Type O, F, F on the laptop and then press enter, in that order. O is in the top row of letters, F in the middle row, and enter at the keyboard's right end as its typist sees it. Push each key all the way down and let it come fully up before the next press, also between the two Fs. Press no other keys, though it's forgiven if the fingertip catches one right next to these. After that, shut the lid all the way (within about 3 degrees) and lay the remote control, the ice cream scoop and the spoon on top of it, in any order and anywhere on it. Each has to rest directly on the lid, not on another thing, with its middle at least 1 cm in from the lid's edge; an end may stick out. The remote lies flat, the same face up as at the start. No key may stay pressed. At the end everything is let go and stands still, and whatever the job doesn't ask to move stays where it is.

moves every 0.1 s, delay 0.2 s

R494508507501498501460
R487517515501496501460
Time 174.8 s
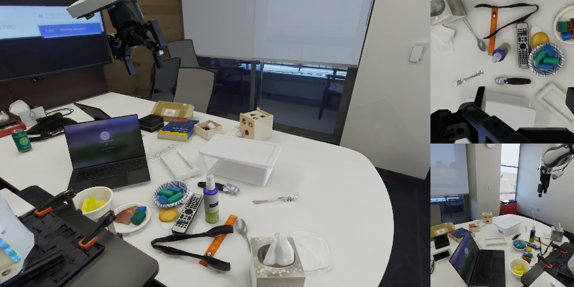C528 R460533409522597495410522537088e367454323

R475532529502492502460
R467544541504490503460
R459555550505488504460
R455561554505487504460
R453563556505486505460
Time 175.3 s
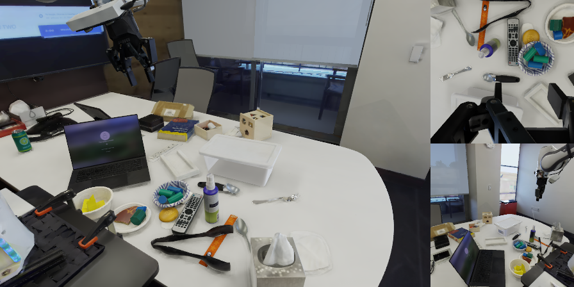C528 R453542417520598498407520529049e369453324

R453564557505486505466
R453564558505486505477
R454564558505486505486
R454565558505486505500
R455565558505485505500
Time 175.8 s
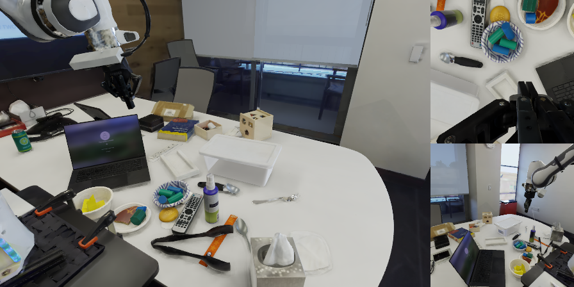C528 R435565437515599507402514512002e377451336

R455566559504485505500
R456566560504484505500
R457566563504484505500
R457567565505484505500
R457568566505484505500
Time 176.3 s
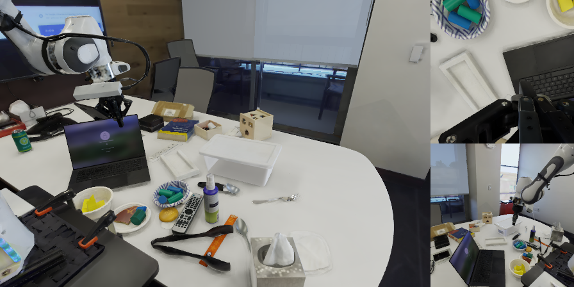C528 R416588456507599515400508494001e385452360

R457569566505484505500
R458570566505485505500
R459571567505486505500
R464570563505488504500
R468568560505489504500
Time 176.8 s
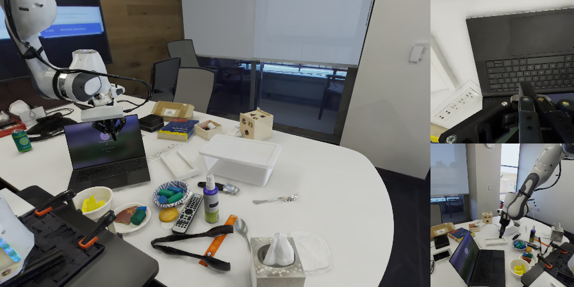C528 R398612475497598520403502475001e390464388

R475561552504492502500
R481554545504494502500
R488542537503495501500
R494532530503496500500
R498519522503497499500
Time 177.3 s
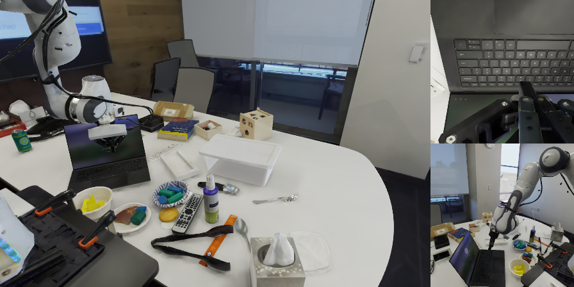C528 R386634491491597522406499465001e393483408

R501509517503498499500
R502503512503498499500
R503500510502498499500
R503499508502498498500
R502500507502498499500
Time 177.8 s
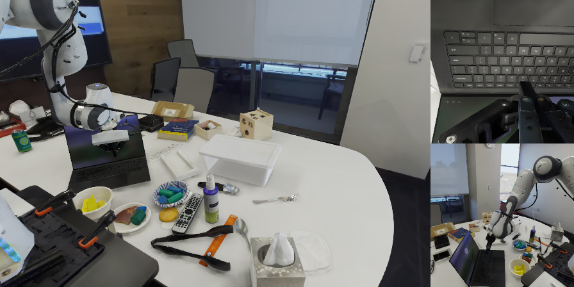C528 R384640495489597522407498464001e394491413

R502501505
R502501503
R502501502
hold
hold
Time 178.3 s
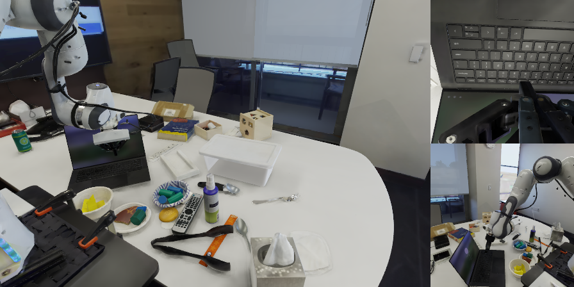C528 R385640497490597524407499462001e394491413

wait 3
R500508504500503500500
R500516509500506500500
R499526516500505500500
R497534521500505500500
R496536520500504500500
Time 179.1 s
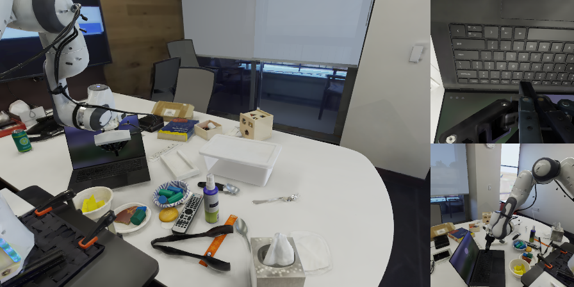C528 R386643499491597524407500463001e393494415

R497535518500504500500
R498529513500504501500
R499523509500504501500
R499517507500503501500
R499513505500503500500
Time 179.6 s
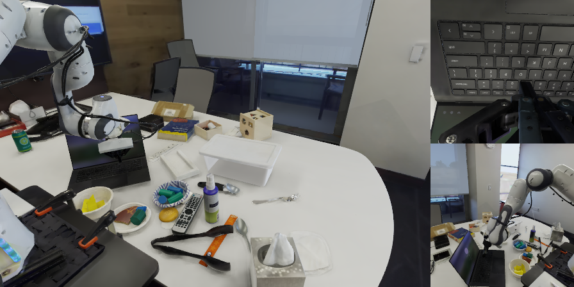C528 R385654503491597524407500464001e392504420

R499510504
R499508504
R498507503
R498506503
R498506502
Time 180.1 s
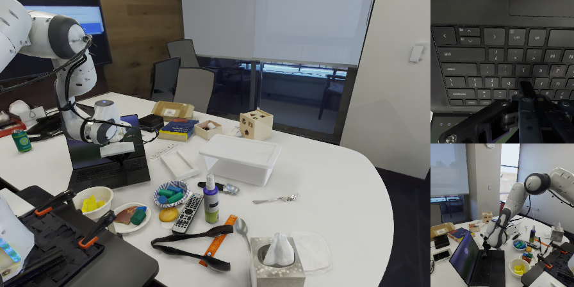C528 R385658504491597524406500465001e392508421

R498506502
R498506501
R498506501
R498506500
R498506500
R498506500
R499506499
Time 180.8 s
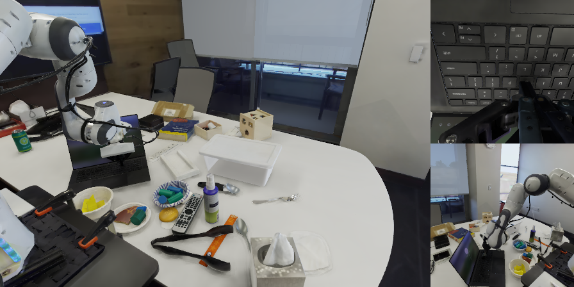C528 R385659504492597524406501465001e392509421

R499506499
R499506499
R499506499
R499506499
R499506498
